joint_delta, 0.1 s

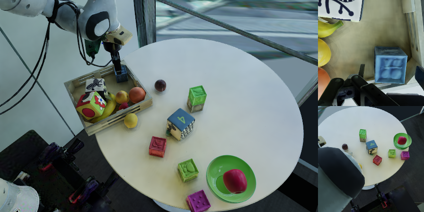R joints 24 30 -11 -108 9 137 45, 621 153 83, 0 0 -100, 58 82 0, 78. Camera 191 -442 758, 46 37 -81, 63 -77 0

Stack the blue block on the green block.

R500501501498500503501499
